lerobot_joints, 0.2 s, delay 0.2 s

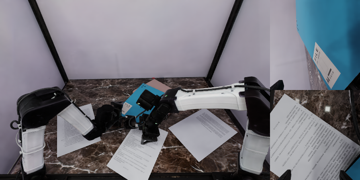R joints 63 105 77 -41 -13 -33, 173 -18 86, -4 41 -91, 100 9 -1, 72. L joints -49 113 40 54 -24 81, 358 96 57, 86 -38 -34, -32 12 -94, 91. Camera -185 2 657, 77 1 -64, 0 -100 -2
{"right_j1.pos": 62.9, "right_j2.pos": 105.4, "right_j3.pos": 77.2, "right_j4.pos": -41.2, "right_j5.pos": -13.5, "right_j6.pos": -32.6, "right_grip.pos": 74, "left_j1.pos": -48.8, "left_j2.pos": 113.0, "left_j3.pos": 40.0, "left_j4.pos": 53.8, "left_j5.pos": -24.0, "left_j6.pos": 81.1, "left_grip.pos": 95}

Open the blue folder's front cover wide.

{"right_j1.pos": 62.9, "right_j2.pos": 105.4, "right_j3.pos": 77.2, "right_j4.pos": -41.2, "right_j5.pos": -13.5, "right_j6.pos": -32.6, "right_grip.pos": 75, "left_j1.pos": -48.6, "left_j2.pos": 115.0, "left_j3.pos": 42.7, "left_j4.pos": 53.0, "left_j5.pos": -23.8, "left_j6.pos": 81.3, "left_grip.pos": 94}
